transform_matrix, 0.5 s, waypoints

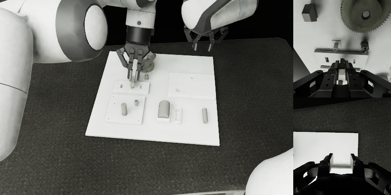R 635 -223 108, 20 -4 -98, -17 -98 0, 35. L 578 8 47, -51 18 -84, -19 -98 -9, 11. Camera -124 14 706, 67 -4 -74, -8 -100 -1
right matrix: 0.964 -0.174 0.202 0.635 -0.170 -0.985 -0.038 -0.223 0.206 0.002 -0.979 0.108; gripper: 0.035
left matrix: 0.840 -0.194 -0.506 0.578 -0.116 -0.976 0.182 0.008 -0.529 -0.095 -0.843 0.047; gripper: 0.011

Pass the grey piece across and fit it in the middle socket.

right matrix: 0.964 -0.174 0.203 0.635 -0.169 -0.985 -0.038 -0.222 0.206 0.002 -0.979 0.108
left matrix: 0.850 -0.192 -0.490 0.583 -0.119 -0.977 0.177 0.005 -0.513 -0.092 -0.854 0.043; gripper: 0.000
